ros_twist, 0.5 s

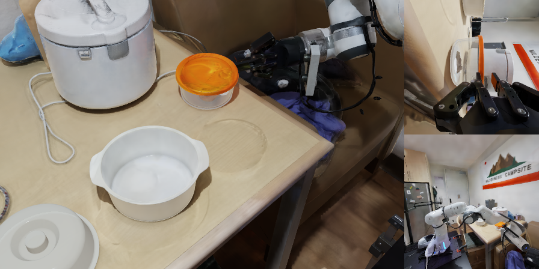R 720 -179 83, 46 88 -7, 2 7 100, 28. Camera 121 508 758, 51 -47 -72, -68 -73 0

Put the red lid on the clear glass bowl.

twist: {linear: {x: 0.000, y: -0.001, z: 0.001}, angular: {x: 0.00, y: 0.00, z: 0.00}}
gripper: {position: 0.028}
